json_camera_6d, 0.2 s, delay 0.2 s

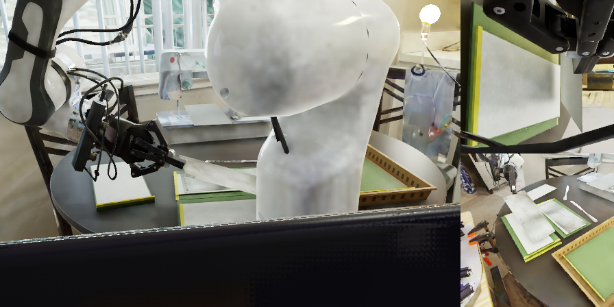R -102 19 841, 92 39 0, 38 -89 -24, 1. Camera 433, 0 -94 -34
{"arm": {"position": [-0.102, 0.019, 0.841], "rotation": [0.092, -0.222, 0.971, 0.383, -0.892, -0.240], "gripper": 0.001}}

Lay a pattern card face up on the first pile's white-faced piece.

{"arm": {"position": [-0.097, 0.011, 0.822], "rotation": [0.188, -0.221, 0.957, 0.334, -0.902, -0.274], "gripper": 0.000}}
